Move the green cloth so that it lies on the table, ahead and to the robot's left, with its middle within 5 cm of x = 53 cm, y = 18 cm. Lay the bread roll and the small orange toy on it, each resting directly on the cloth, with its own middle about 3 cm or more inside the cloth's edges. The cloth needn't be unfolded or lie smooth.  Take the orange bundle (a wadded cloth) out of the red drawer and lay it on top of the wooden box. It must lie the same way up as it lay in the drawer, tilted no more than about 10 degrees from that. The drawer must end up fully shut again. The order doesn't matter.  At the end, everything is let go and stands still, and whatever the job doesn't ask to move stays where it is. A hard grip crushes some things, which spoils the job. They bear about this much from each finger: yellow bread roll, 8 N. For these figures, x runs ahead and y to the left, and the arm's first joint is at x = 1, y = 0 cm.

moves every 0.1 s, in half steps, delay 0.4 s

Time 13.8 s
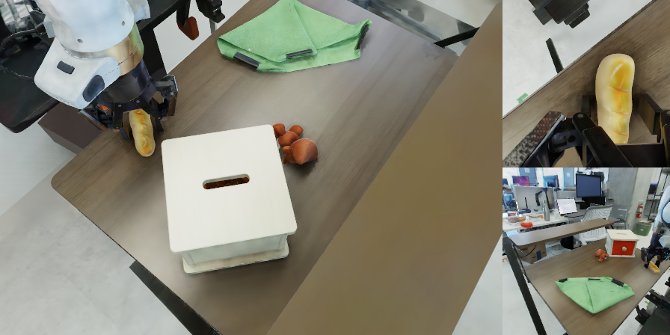C563 R455636336499600500596501527052e426473383

hold
hold
hold
hold
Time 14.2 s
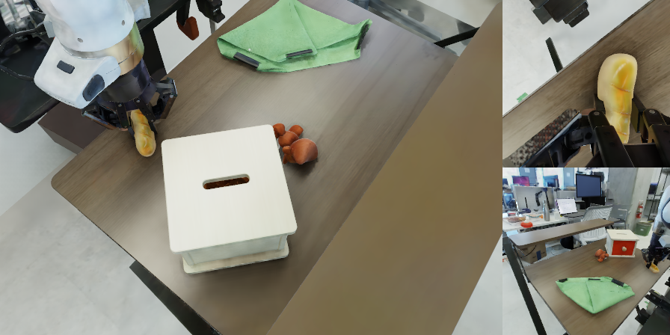C563 R455636336500600500596501527027e426473383

hold
hold
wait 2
R502478498
R500456498
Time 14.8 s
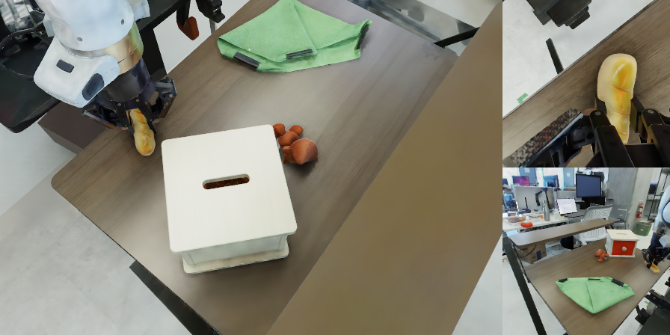C563 R454635336499600500596501527027e426473383

R500434500
R498416504
R496420508
R494428510
R494454510
R494476510
